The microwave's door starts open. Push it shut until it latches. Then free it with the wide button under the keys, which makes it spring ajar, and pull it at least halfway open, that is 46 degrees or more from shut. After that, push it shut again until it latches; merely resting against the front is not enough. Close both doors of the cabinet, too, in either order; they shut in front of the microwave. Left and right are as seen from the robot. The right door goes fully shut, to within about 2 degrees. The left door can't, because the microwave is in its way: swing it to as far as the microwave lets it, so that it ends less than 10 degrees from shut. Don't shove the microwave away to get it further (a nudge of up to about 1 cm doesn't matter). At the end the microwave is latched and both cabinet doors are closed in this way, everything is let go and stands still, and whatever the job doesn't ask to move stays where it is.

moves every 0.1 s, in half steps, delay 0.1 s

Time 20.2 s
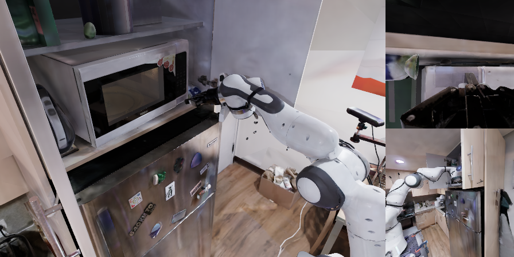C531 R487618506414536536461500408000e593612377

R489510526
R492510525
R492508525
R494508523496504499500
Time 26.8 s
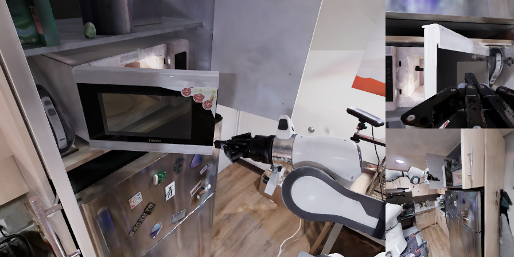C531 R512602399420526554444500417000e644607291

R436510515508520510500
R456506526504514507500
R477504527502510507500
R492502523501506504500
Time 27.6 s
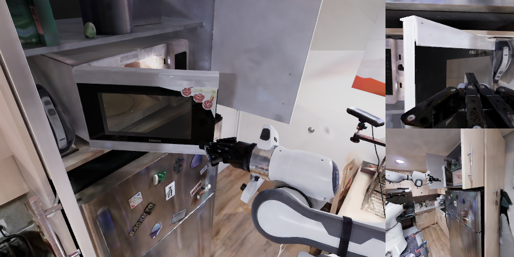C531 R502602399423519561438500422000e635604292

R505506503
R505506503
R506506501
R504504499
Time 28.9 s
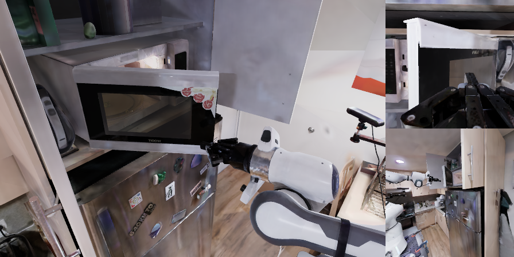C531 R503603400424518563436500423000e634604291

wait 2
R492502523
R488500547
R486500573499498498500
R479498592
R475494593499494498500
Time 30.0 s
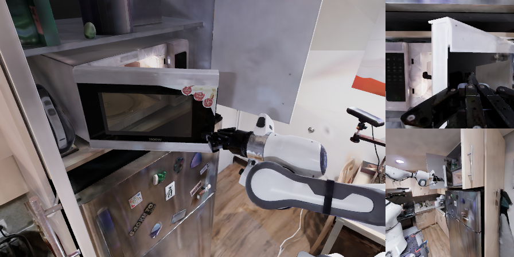C531 R504604417424521562437499423000e633597308

R465492656498490493500
R453492666496490491500
R444494669496490491500
R430492668498494491500
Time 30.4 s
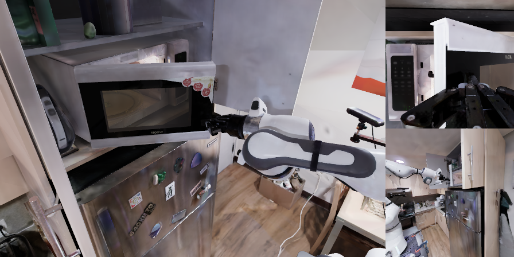C531 R504604437423525558439498421000e631593324

R422492666500498492500
R410492665501504494500
R400494663503508495500
R392496661503514497500
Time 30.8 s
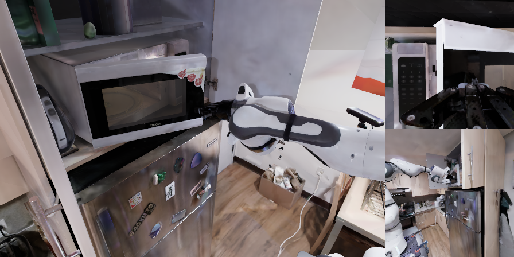C531 R497603459424528558439499421000e618593338

R386498659502516500500
R393500642502516500500
R399498625502514500500
R413498600502508500500
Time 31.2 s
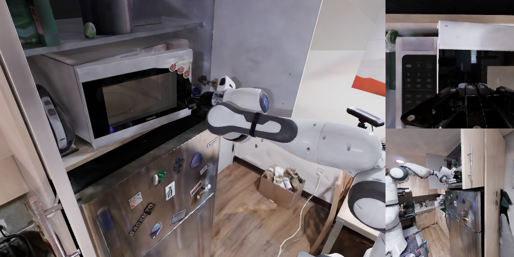C531 R486603478428529564434500425000e602597352

R422496575
R435494556
R446496544
R456498536
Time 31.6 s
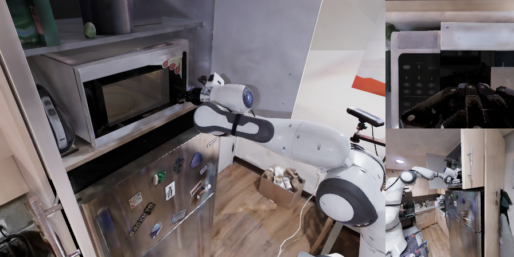C531 R478602487430528565432499427000e593603360

R464502530
R467502527
R469502525
R469502525
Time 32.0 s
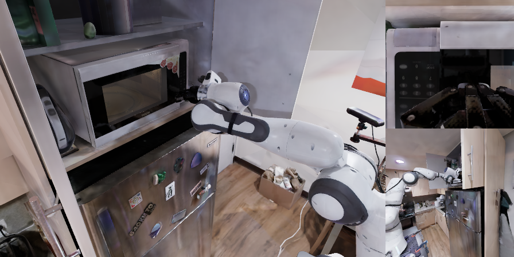C531 R475602490429528565432499426000e590605362

R470502523
R470502523
R471502524
R472502522
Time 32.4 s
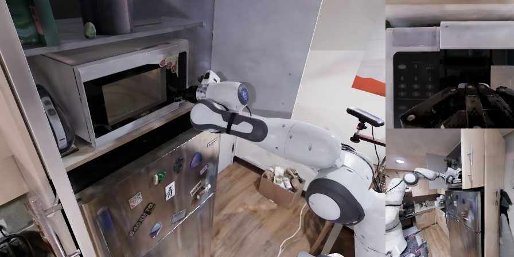C531 R474602491429528565432499426000e589606363

R472502522
R472502522
R472502522
R472502522
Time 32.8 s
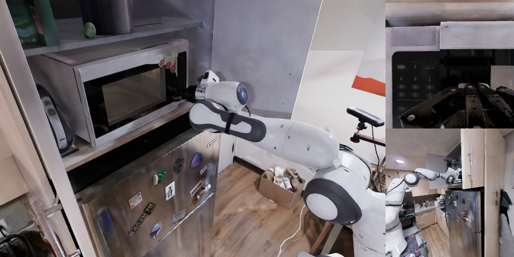C531 R474602491429528565432499426000e588607364

R472502522
R474502522
R474502520
R479504518
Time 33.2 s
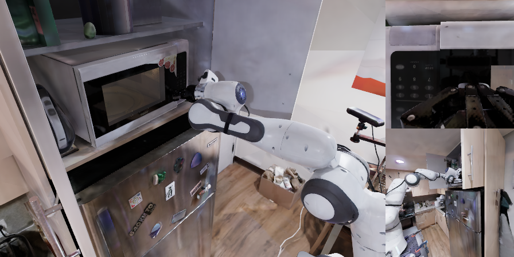C531 R473602492429528565432499426000e587607364

R483504512
R485504513
R485504513
R485504513
R485504513
R485504513
R485504513
R485504513
R485504513
R482504514
R482504514
R480504516
R479504518
R477504517
R477504519
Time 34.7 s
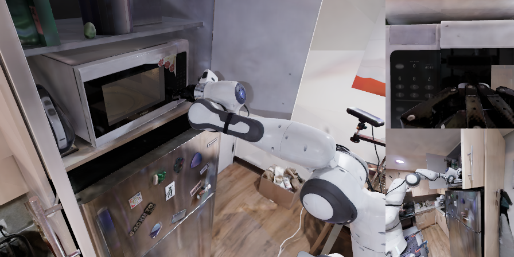C531 R473601492429528565432499426000e587608365

R475506518
R475506518
R477506517
R478506515
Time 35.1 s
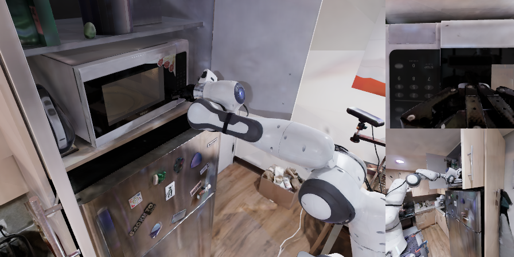C531 R472601493429527565432499426000e586608365

R480506514
R480506514
R483506512
R485506509
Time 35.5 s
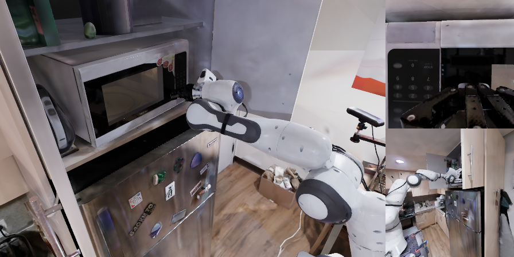C531 R471601494430528565432500427000e585609366

R490506506
R490508506
R490506506
R490508506
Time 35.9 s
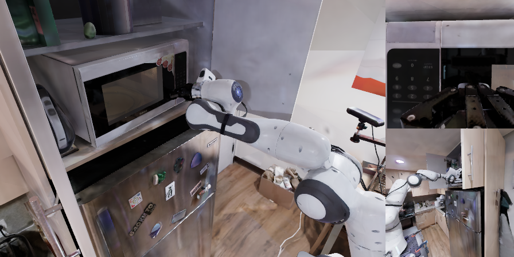C531 R471601494430528565432500427000e585609366

R516504492
R543502478
R588492460500504500500
R632482442
R668466428497504495500
R691458418494504492500
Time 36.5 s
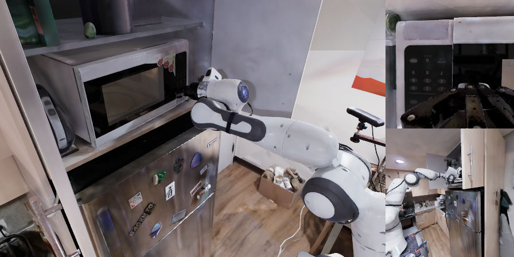C531 R477600495431527567430499429000e588607365

R702458410492506490500
R702466408488506489500
R700474407486506490500
R697478411484506490500
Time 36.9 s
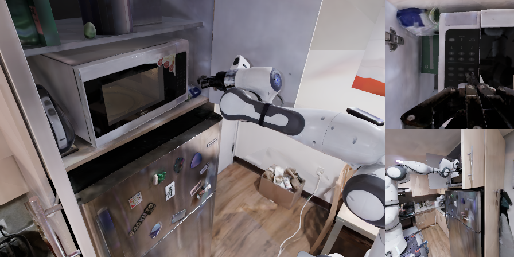C531 R506586489436529571426501433000e608596352

R693480412487504493500
R688478413489504493500
R682476415494500499500
R677476416
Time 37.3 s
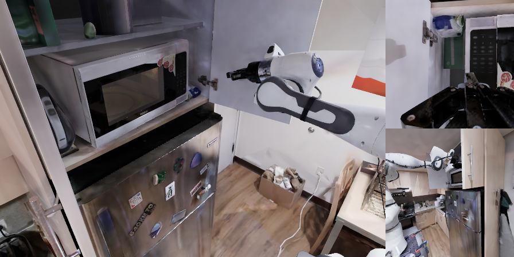C531 R534577483441534573422500437000e625593340

R675476418501496502500
R674476420506494501500
R670476420508492502500
R666476421508490502500
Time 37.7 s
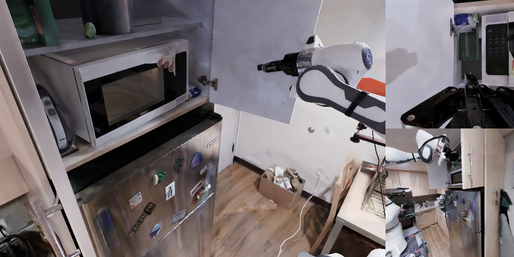C531 R562567477442532575420499440000e639594329

R660476426507490504500
R657476430507490504500
R644486451507490504500
R632494473507488504500
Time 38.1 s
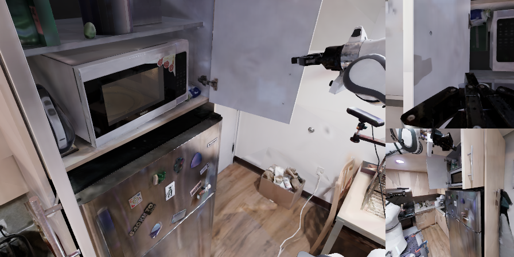C531 R590559470442527577420499440000e651598320

R612502505507488504500
R594504527507486504500
R562504557507484504500
R537504577505484503500
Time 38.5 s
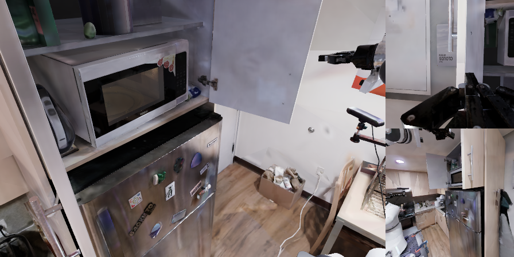C531 R610558471443525578419499441000e658602319

R506504592504484501500
R485502603504486501500
R450498593504488499500
R425496578502488499500
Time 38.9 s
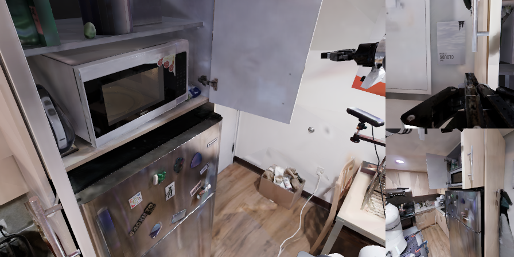C531 R617558485439523576422499437000e659601331

R414498540502490499500
R415500510502490499500
R433502479502490500500
R448504458501492502500
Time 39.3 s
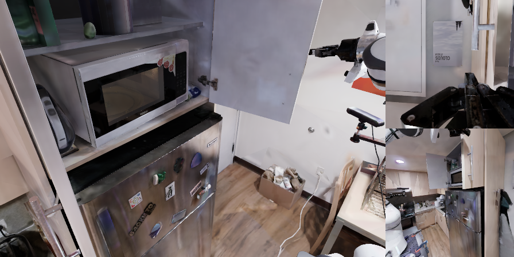C531 R607558491438524574424501436000e653599339

R451506439499492504500
R445514423497490503500
R420520400494486501500
R398522380492482500500
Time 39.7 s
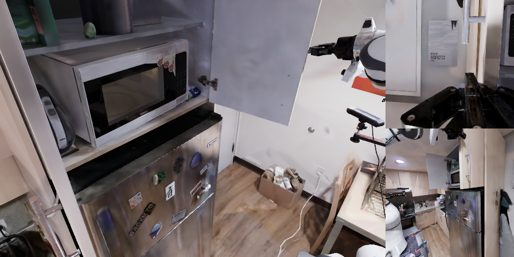C531 R600555485437525573425502434000e652598335

R378524367492478498500
R365526362491476496500
R356528367491476496500
R347528376491478494500
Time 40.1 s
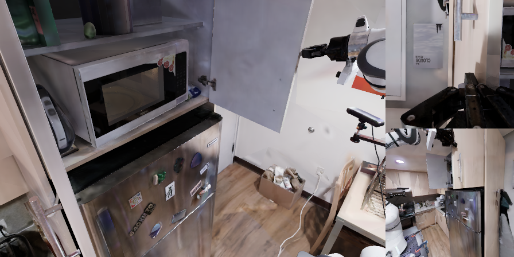C531 R584554470432529567430501429000e653598328

R342528389491480494500
R344528400493484494500
R342528414493486494500
R341526428495490495500
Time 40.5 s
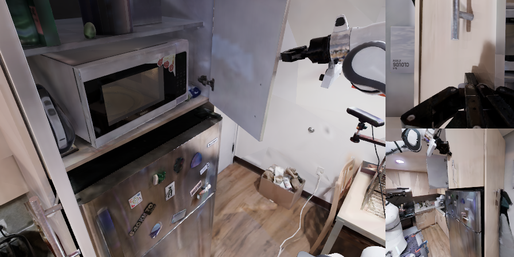C531 R563553457428532561436500423000e651598326

R337524443497492497500
R334518455499494498500
R332514471
R330508481502496500500
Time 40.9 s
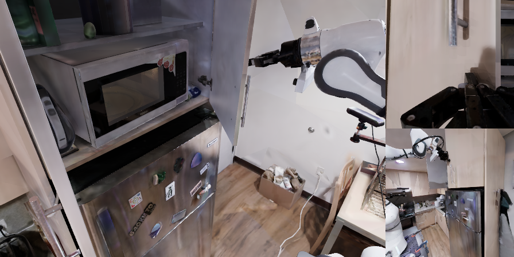C531 R536556447425536556440500420000e643595328

R328502495503498505500
R326498504505500505500
R326496519508504510500
R326494529511506513500
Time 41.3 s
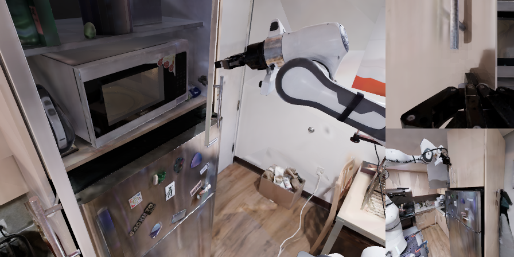C531 R512556446425534556440500420000e630593334

R327492542514510518500
R331492551516512518500
R341490560516510518500
R350488566514510518500
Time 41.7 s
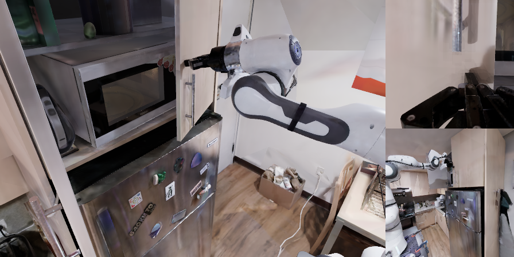C531 R487557451426526562436500423000e613594343

R376484562511506515500
R398480553509504513500
R424478541508502510500
R445474530506500508500
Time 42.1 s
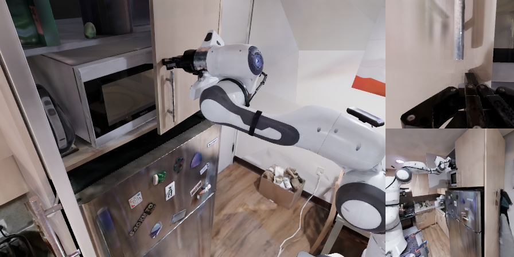C531 R470558461427519566433500426000e597599354

R462476521505500505500
R472478514
R480482507
R485486502
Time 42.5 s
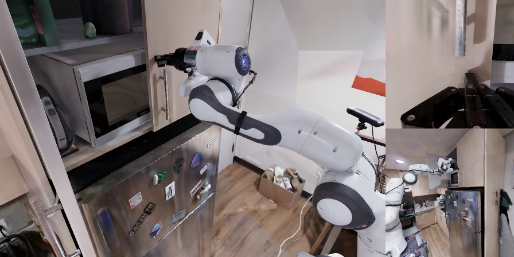C531 R464557465428517567432500427000e589604359

R487490501
R488492499
R490492498
R493494494
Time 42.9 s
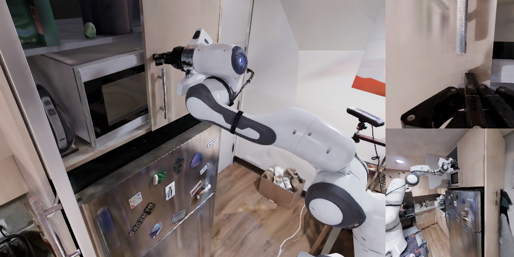C531 R462556466428516568432500427000e586606361

R496494493
R500500500500500500500
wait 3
R508498492
R516496483
R516496483
R516498483
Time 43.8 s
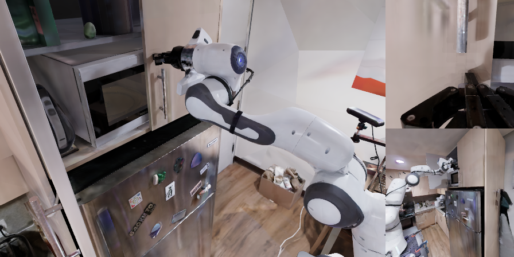C531 R462556467428516568431500427000e586607362

R513498481
R511500480
R511502480
R511502480
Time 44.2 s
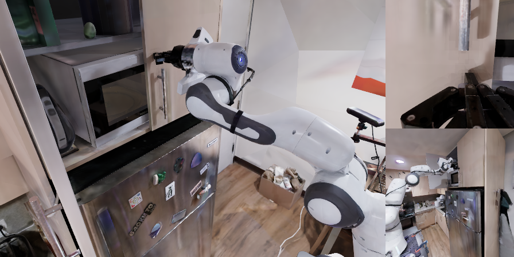C531 R463555467429516568431500428000e586607361

R508508483
R503518488
R497528495
R493532502
